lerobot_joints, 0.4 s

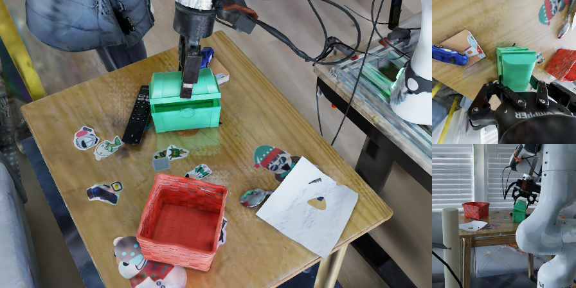R joints -16 7 2 -109 18 130 2, 646 -123 85, 31 18 -93, 40 87 29, 73. Camera 968 502 783, -33 -53 -78, -85 53 1
{"j1.pos": -16.4, "j2.pos": 7.2, "j3.pos": 1.6, "j4.pos": -109.1, "j5.pos": 17.8, "j6.pos": 130.4, "j7.pos": 2.3, "grip.pos": 83}

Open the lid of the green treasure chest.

{"j1.pos": -23.3, "j2.pos": 5.9, "j3.pos": 0.5, "j4.pos": -112.4, "j5.pos": 46.4, "j6.pos": 125.2, "j7.pos": -18.5, "grip.pos": 37}
